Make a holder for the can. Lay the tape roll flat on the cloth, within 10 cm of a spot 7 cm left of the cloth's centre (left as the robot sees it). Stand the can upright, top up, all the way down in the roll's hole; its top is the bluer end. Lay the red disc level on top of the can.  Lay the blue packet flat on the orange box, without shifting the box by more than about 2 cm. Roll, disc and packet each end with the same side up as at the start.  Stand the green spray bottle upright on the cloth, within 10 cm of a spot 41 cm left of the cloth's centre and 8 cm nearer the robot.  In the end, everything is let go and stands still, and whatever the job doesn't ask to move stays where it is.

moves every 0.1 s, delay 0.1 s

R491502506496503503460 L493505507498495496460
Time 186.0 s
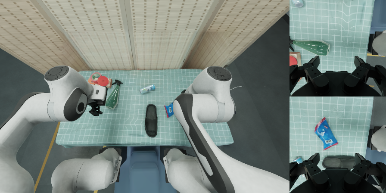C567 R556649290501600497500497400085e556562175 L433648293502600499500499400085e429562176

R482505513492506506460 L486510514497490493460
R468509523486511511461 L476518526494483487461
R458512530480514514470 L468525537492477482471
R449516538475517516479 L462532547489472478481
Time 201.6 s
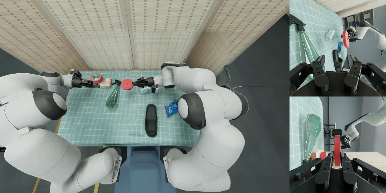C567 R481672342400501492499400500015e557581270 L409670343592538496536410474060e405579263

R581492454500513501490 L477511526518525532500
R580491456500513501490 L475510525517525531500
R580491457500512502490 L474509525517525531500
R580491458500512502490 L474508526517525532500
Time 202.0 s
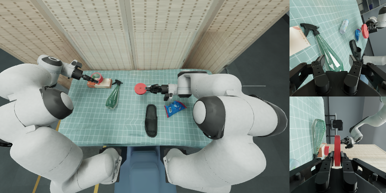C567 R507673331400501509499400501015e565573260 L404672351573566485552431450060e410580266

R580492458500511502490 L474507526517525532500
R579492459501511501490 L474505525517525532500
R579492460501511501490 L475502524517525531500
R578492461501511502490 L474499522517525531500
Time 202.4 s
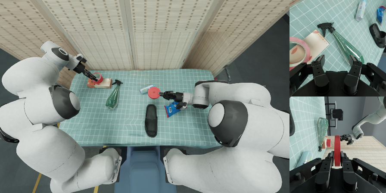C567 R532673321403502524498400501015e572568251 L397676360545588484556458429060e416579267

R579493462501511502490 L474497521517524531500
R576494463501510502490 L475507518517524530500
R573495465500509502490 L478518514516524529500
R562495470500507502490 L484530504511518521500
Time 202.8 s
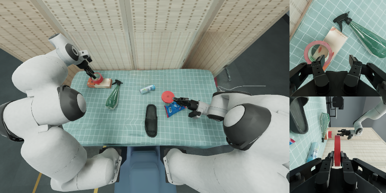C567 R557673311408502539498400500015e579566245 L390679371513599494547489412060e421578267

R553495474500506502490 L489537496507513514500
R532495482 L491527491504508508500
R515496488 L490514491502505505500
R503496493501496502490 L492503493501504504500
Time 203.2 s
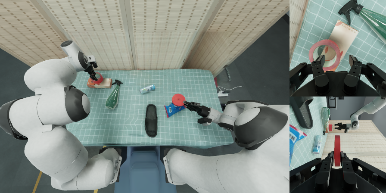C567 R571672305412502548498400501015e583566241 L389689371503600499540497409060e424578268

R499497495500494502490 L493496495501504504500
R499497495500494502490 L494495496501504503500
R499498495500495502490 L495495496501504503500
R501499497500496501490 L497496495501503502500
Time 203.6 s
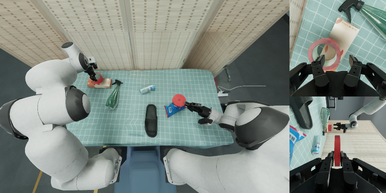C567 R570671304411500546500400500015e583566241 L388689371502600499539499408060e424578268

R502500499 L499497495
R503501501 L501497495
R503502501 L501497496
R502503501 L501498498
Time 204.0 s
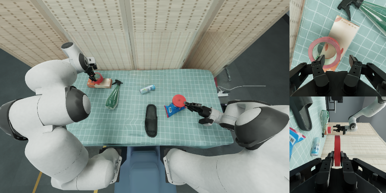C567 R570671304410500543499400499015e584566241 L388688370500600500537500407060e425577267

R501503500
hold
hold
hold
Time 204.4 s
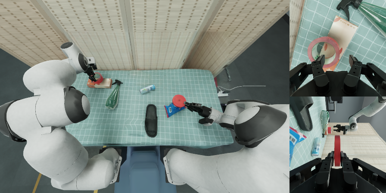C567 R570672304410500543500400500015e584567242 L388688369501600500537500407060e425577267

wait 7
L501512502
L503522502
L505532502
L507539502
L506540503
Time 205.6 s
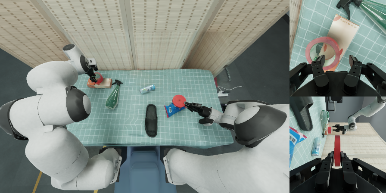C567 R570672304410500543500400500015e584567242 L388694369499600500536500407060e425579269

L505538503
L500526503
L496515502
L497506503501498498500
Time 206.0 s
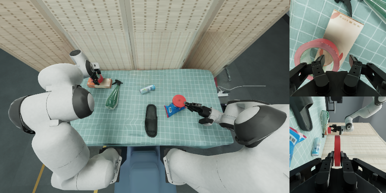C567 R570672304410500543500400500015e584567242 L388703369498600499536499407060e425582272

L498502503501498497500
L500501504501498497500
L501501504501498497500
L501501504501498497500
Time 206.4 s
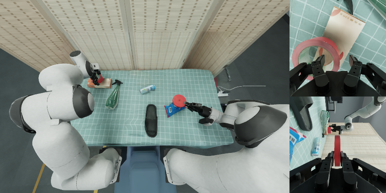C567 R570671304410500543500400500015e584567242 L387703368498600499536499407060e425582272

L501501504501498497500
L501501504
L501501503
L501501503
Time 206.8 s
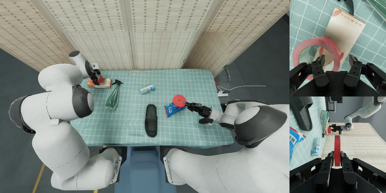C567 R570671304410500543500400500015e584567242 L387703369500600500538500408060e424582272

L501501502
L501501502
hold
hold
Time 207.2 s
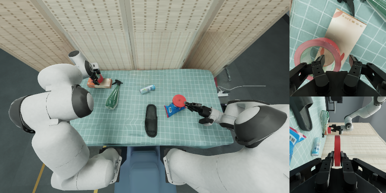C567 R570671304410500543500400500015e584567242 L388703370500600500538500407060e424583272

hold
hold
hold
hold
L500499498500500500460
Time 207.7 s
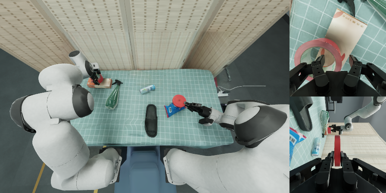C567 R570671304410500543500400500015e584567242 L388703370500600500538500407060e424583273

L500500498500500500460
L500500498500500500460
L500500498500500500460
L500500498500500500464
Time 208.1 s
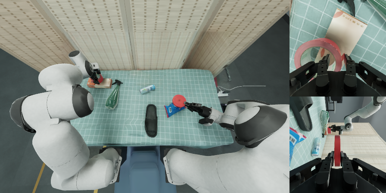C567 R570671304410500543500400500015e584567242 L388703370500600500538500407027e424583273

L500500498500500500474
L500500499500500500484
L500500499500500500484
L500500499500500500484
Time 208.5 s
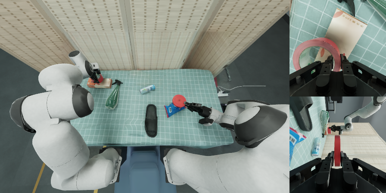C567 R570671304410500543500400500015e584567242 L388703370500600500538500407016e424582272

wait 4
L501487499
L501475499
L513458491
L525443485
L545443472
L561449459
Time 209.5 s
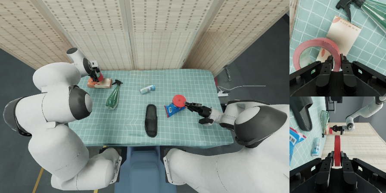C567 R570671304410500543500400500015e584567242 L393693369503600500537499407016e426577267

L572462448499499503490
L576473442499499503490
L575482440500498503490
L572487442501498503490
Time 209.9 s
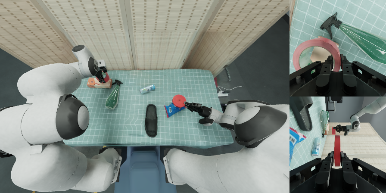C567 R570671304410500543500400500015e584567242 L416685356503600498536497407016e431567254

L571492445502498503490
L571494447503498503490
L572497449504498503490
L572500450504498503490
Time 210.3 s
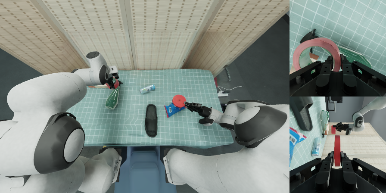C567 R570672304410500543500400500015e584567242 L439685341503600496536495407016e435561242

L571505451504498503490
L569509452504498503490
L567517455504498503490
L565524457504498503490
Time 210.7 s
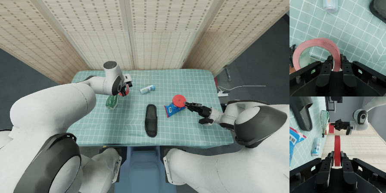C567 R570671304410500544500400500015e584567242 L462688327502600496536495407016e438559236

L556533464505499502490
L548540470505499502490
L533546481504498502490
L522550490503498502490
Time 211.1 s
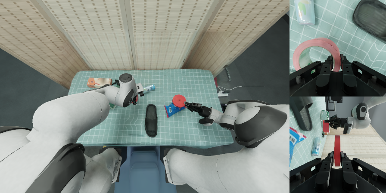C567 R570671304410500544500400500015e584567242 L478699315502600497536497407016e442559237

L512545499503498502490
L507539504503498502490
L505531506503499501490
L506524506503499501490
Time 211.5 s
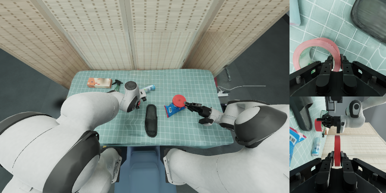C567 R570671304410500544500400500015e584567242 L479711313501600497537497407016e447563243

L507515507503499501490
L508508508503499500490
L508503508503499500490
L508503508503499500490
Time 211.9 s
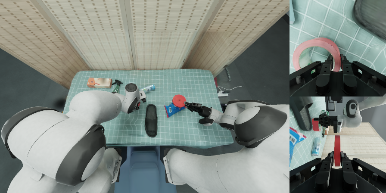C567 R570671304410500544500400500015e584567242 L479714313500600497537497407016e448565246

L508503508503499500490
L508503508503499500490
L507502506
L505502504
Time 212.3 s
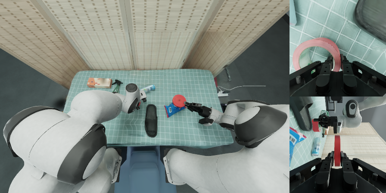C567 R570671304410500544500400500015e584567242 L480715314501600499538499407016e449565247

L502501502
hold
hold
hold
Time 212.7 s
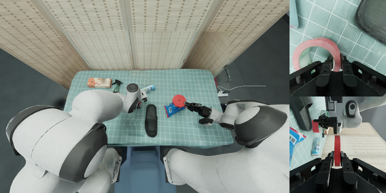C567 R570671304410500544500400500015e584567242 L481715315500600500538500407016e449565247

hold
L500501499500500500540
L500501499500500500540
L500501499500500500540
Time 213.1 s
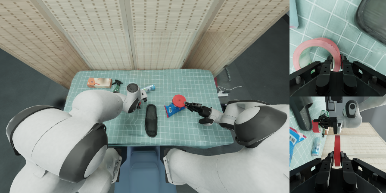C567 R570671304410500544500400500015e584567242 L481715315501600500538500407027e449565247

L499500499500500500540
L498485500500500500540
L498472500500500500540
L504454506499500501530
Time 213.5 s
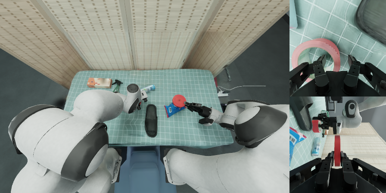C567 R570671304410500544500400500015e584567242 L481714315501600501537500407065e449565246

L508438511498500502521
L523439529498501504511
L536448544497501506500
L546461556496501508500
